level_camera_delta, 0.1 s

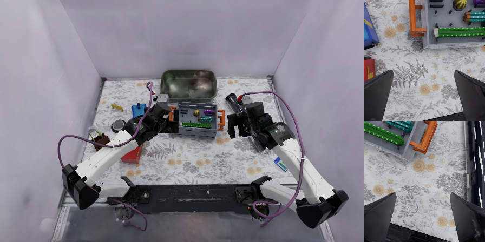R 237 749 436, -22 71 67, 96 3 28, 84. L -82 749 459, 19 66 73, 98 -12 -15, 94. Camera 975, -1 84 54, 100 1 0

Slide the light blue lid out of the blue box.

R485511492497479496496 L468502530502495503500
